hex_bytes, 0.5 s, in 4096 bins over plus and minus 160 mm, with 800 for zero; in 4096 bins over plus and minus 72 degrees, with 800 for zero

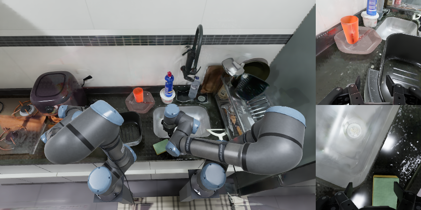R 80 1014 453, 0 100 0, 45 1 -89, 88. L -307 977 584, 67 66 34, 49 -5 -87, 58. Camera 1083, 1 83 56, 100 -1 0

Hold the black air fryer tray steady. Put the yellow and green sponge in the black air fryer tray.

72788A8808017FF8050018088058077FB7F77FD571
